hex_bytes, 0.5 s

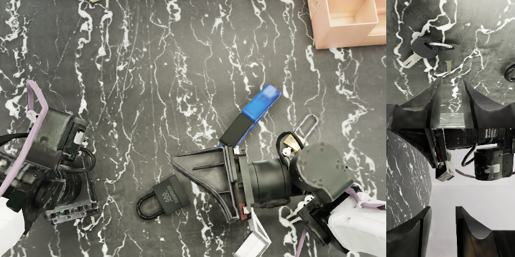R -13 611 91, -99 2 -15, -2 -100 3, 28. L -168 708 42, 5 99 10, 97 -7 25, 20. Camera 750, 1 97 24, 100 -1 0

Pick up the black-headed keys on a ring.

8087F37FA8027FD803B1A806803801800800800C4F
